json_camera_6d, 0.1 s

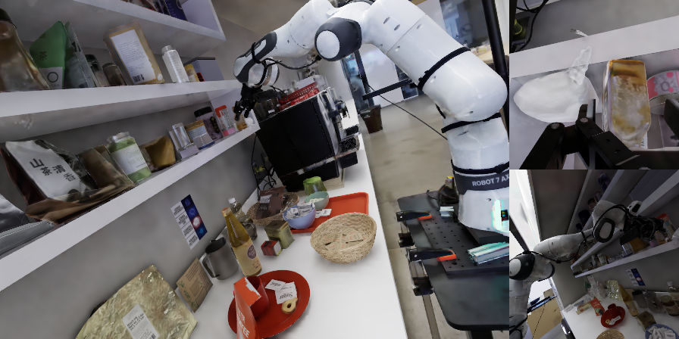R -65 -251 1259, -29 73 62, -58 38 -72, 68. Camera 552, -37 -91 -20
{"arm": {"position": [-0.065, -0.251, 1.259], "rotation": [0.760, 0.570, -0.311, -0.579, 0.377, -0.723], "gripper": 0.068}}

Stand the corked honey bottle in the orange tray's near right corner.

{"arm": {"position": [-0.072, -0.256, 1.268], "rotation": [0.756, 0.579, -0.304, -0.588, 0.399, -0.704], "gripper": 0.027}}
